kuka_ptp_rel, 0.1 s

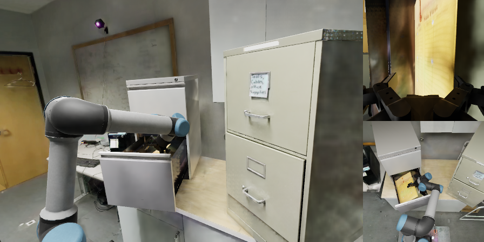R joints -195 -76 93 -88 -51 -38, 570 143 259, -8 67 -74, 24 -71 -66, 85. Camera -190 -596 690, 80 55 -23, 55 -83 -8

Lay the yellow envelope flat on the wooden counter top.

PTP_REL {A1 0.03, A2 -0.03, A3 0.05, A4 -0.19, A5 0.01, A6 0.11}
GRIP(84.9)
